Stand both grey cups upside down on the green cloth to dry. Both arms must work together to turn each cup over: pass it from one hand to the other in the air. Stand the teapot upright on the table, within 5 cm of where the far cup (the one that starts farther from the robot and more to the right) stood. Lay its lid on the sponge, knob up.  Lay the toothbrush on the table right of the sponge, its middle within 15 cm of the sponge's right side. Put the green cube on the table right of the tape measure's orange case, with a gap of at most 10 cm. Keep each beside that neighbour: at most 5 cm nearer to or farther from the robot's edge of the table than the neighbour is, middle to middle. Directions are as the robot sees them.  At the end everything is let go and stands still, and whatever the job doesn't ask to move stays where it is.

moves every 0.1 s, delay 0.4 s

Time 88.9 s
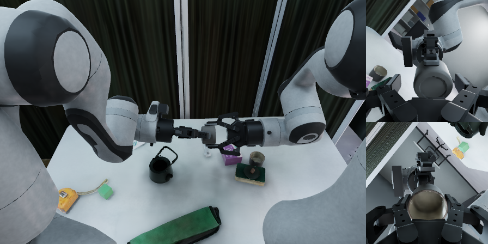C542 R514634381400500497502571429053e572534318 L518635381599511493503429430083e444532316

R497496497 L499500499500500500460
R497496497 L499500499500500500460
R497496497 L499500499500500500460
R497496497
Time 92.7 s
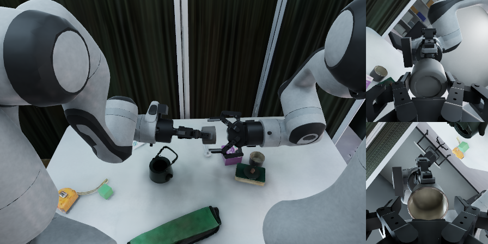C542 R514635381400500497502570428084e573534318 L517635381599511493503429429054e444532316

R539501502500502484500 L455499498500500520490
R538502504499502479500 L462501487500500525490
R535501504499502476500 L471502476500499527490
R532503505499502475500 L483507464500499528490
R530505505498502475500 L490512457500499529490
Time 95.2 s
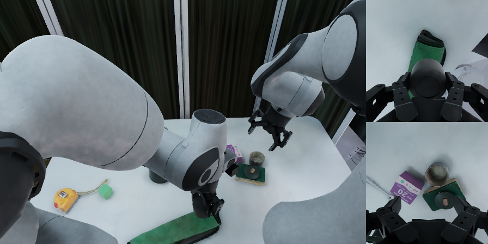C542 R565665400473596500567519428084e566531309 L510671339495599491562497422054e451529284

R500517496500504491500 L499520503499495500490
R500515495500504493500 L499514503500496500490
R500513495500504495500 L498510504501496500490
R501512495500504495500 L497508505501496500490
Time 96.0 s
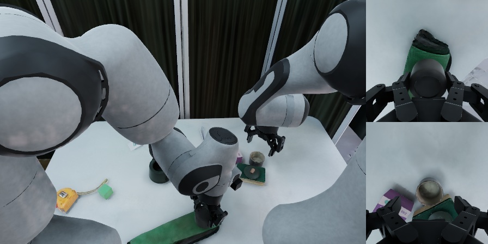C542 R567676401496600499569503427084e568534317 L511684338489599490563499422054e456532307

R500503495501503499500 L496503505501497500490
R500501494500504499500 L496502505501497500490
R500501494500504499500 L495502505502497500490
R500501494500503499500 L495502504501497501490
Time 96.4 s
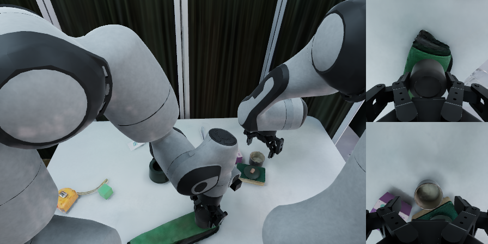C542 R568679401499600499569500427084e569534320 L511685339489599490563499422054e456532310

R499501494 L496502502
R499500496 L497501500
R500499497 L498501500
R501498499
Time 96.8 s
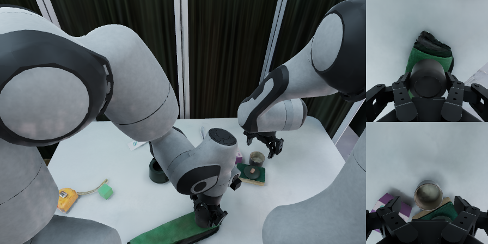C542 R568679401499600499568500427084e569535320 L511686339489599490564499423054e456532310

R501497499
R501497500
R500497499
R500498499
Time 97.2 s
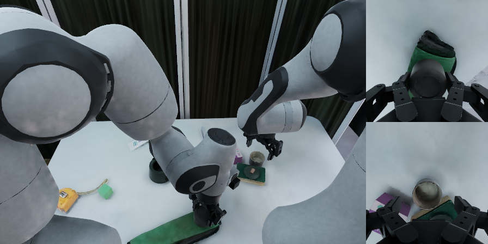C542 R567680400500600499567500425084e568535320 L511686340488599490565500424054e456533311

hold
hold
hold
hold
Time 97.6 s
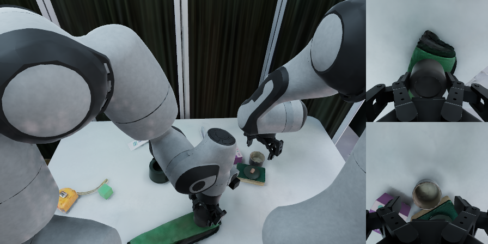C542 R568680400500600500566500425084e568534319 L510686340488599490565500424054e456533311

hold
R499511501 L499500499500500500531
R498519502 L499500500501500500531
R498525502 L500500500501500500531
R498524503 L500499500501500500524
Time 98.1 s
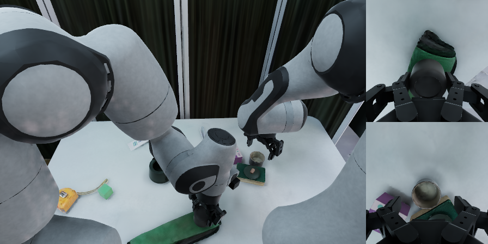C542 R568679400500600500566500425084e568534319 L510686340488599490565500424054e456533311

R498524504 L500499500500500499515
R499522505 L500499500500500499506
R500520506
R500518506
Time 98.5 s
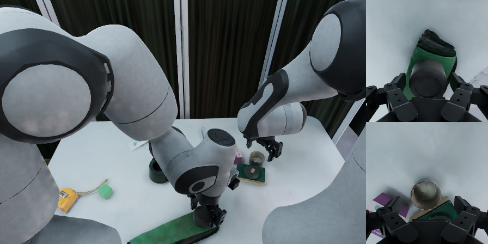C542 R567682399501600500567499426084e568535321 L510686340488599490565500424075e456533311

R500517507
R500514508
R500514508
R500514508
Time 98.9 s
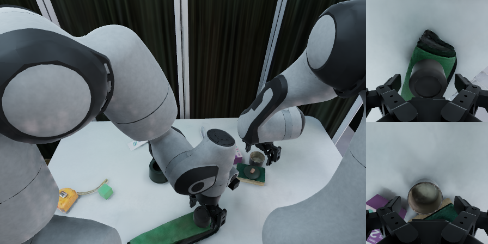C542 R567687399501600499567499426084e569537325 L510686340489599490565500424085e456533311

R500513509
R500511509
R500509509
R500508509
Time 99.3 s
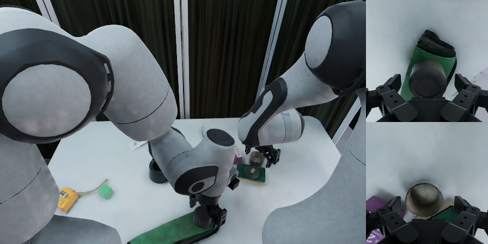C542 R567689398501600499567499426084e570538327 L510686340489599490566500425085e456533311

R500507509
R500506507
R500505505
R500503503
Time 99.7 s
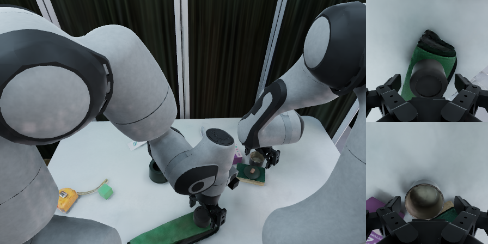C542 R567691398500600499567499426084e570539328 L510686340489599490565500424085e456532311

hold
hold
R500498499
R500498499
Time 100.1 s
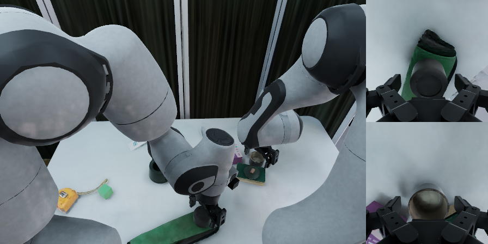C542 R567692400500600499567500425084e571540330 L510686340489599490565500424085e456532310

R500498498
R501498498
R501498498
R501498498
R500498498
R500498498
R500498498500500500460
R500498498500500500460
R500498498500500500460
R500499498500500500460
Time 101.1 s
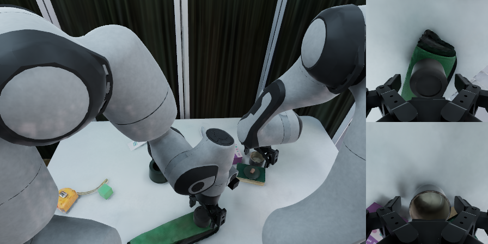C542 R567693401500600499567500425084e571541331 L510686340489599490565500424085e456532310

R500499498500500500460
R500500498500500500460
R500501499500500500460
R500500500500500500460
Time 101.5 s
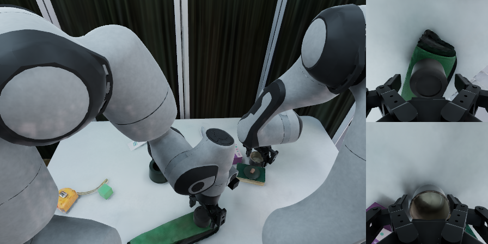C542 R567692401500600500567500425058e571540331 L510686340489599490565500424085e456532310

hold
hold
hold
hold
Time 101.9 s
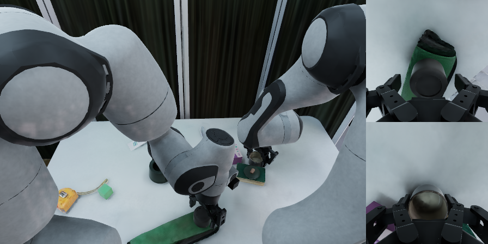C542 R567692400500600500567500425053e571540330 L510686340489599490565500424085e456532310

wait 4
R503488502500500502490 L501489500
R505475504500500504490 L501478500500500498500
R503464504500500512490 L499466503500501493500
R501457502500499519490 L496457508501502487500
R495455499500498523490 L491455515502503484500
R489456497501497526490 L488456518502504482500
R480459497501496527490 L488458521502504481500
R474461497502496528490 L490461522500504480500
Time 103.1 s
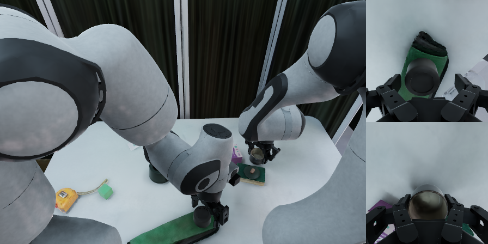C542 R568687401494600500565504424053e572538326 L513682339496599486567492426085e456531303

R469463498502496528490 L492464523499504480500
R467464499503497529490 L493467523498504479500
R465464499503497529490 L494470524498503479500
R464465500504497529490 L496471524497503478500
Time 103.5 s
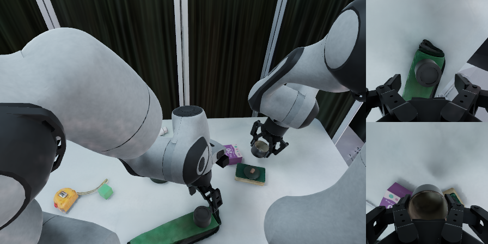C542 R566675400471596500563519424053e572534317 L510670345514598486564480426085e451529286

R464465500504497529490 L497472526497503478500
R464465500504498530490 L499471529497503478500
R464465500504498530490 L499472532497503477500
R465465501505499530490 L499473534497503477500
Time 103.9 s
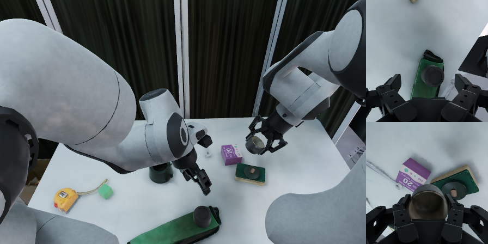C542 R558666396447585498557534425053e571532312 L507661353534593485557467425085e447529282

R465465502505499530490 L499476535497503477500
R465466502505499530490 L499479537496503478500
R465467502505499531490 L500480538496503478500
R465469502505500531490 L501481540496503478500
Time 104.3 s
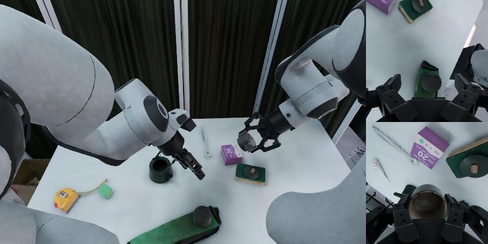C542 R548658393427568497547548426053e571532311 L505653360553583482548453425085e443528284

R466469502505500531490 L504482540496503477500
R467469501505501532490 L506483541496503477500
R469470501505501531490 L512485539496503478500
R470470502505501530490 L516486538496503478500
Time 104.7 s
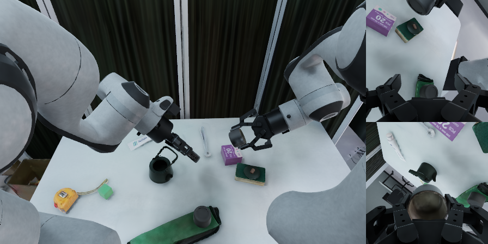C542 R540650391413550496536557426053e573532312 L504646368568570481537444426085e442528289

R476474504505502526490 L525490532496503478500
R480477506505502522490 L532494527496503478500
R487483508505502516490 L525500519497503485500
R491486510505503511490 L525504513498503491500
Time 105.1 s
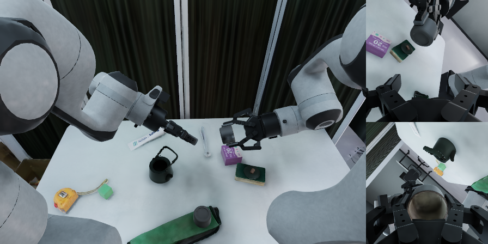C542 R529641387403522495519565426053e577534316 L505638379584550478520435427085e442529302

R495488511505503508490 L525505509499502495500
R496489511505503507490 L527503506499502497500
R497489511504503507490 L525502504
R497489511504503507490 L521504504
